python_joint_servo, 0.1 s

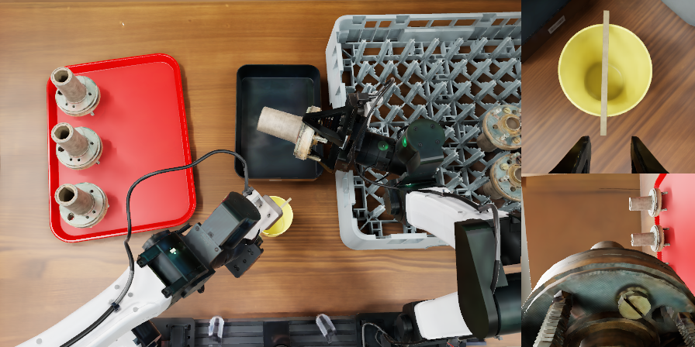R joints 5 95 32 62 -64 89, 335 -60 212, 33 94 -1, -4 0 -100, 93. L joints -46 64 38 -34 2 -1, 176 42 120, 30 -40 -86, -75 -66 5, 27. Camera 42 30 909, 30 -1 -95, -3 -100 0
right.servo_j([0.094, 1.665, 0.559, 1.075, -1.119, 1.560])
right.gripper.move(0.093)
left.servo_j([-0.806, 1.117, 0.664, -0.594, 0.040, -0.016])
left.gripper.move(0.027)

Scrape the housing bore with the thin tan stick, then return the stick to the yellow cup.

right.gripper.move(0.052)
left.servo_j([-0.818, 1.114, 0.704, -0.608, -0.001, 0.005])
left.gripper.move(0.026)
